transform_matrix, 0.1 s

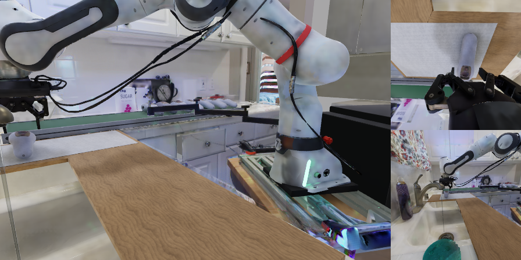R 797 -157 86, 14 -31 -94, 89 46 -2, 76. Camera 400 591 237, -16 -96 -22, -99 17 0
matrix: -0.436 0.889 0.139 0.797 0.834 0.457 -0.308 -0.157 -0.337 -0.018 -0.941 0.086; gripper: 0.076

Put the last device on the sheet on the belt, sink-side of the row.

matrix: -0.430 0.889 0.158 0.806 0.835 0.458 -0.305 -0.162 -0.344 0.000 -0.939 0.049
